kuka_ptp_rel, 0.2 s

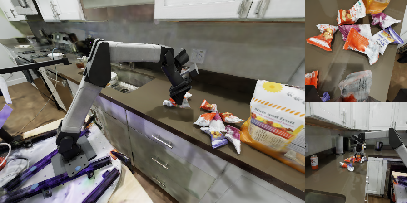R joints -14 127 120 -56 27 39, 479 -177 94, 29 -55 -79, -87 -49 3, 43. Camera 49 -423 418, 58 59 -57, 72 -69 1

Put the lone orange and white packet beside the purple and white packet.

PTP_REL {A1 0.99, A2 0.29, A3 0.82, A4 -0.30, A5 -0.84, A6 -1.30}
GRIP(33.0)
